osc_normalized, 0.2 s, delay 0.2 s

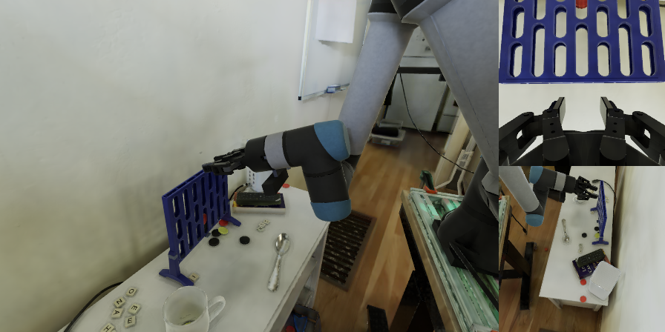R 590 76 283, 93 -7 -36, 7 100 0, 43. Camera 323 548 525, 32 -85 -42, -93 -36 1

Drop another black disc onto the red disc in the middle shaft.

[-0.052, 0.000, 0.036, 0.014, 0.215, 0.000, -0.02]
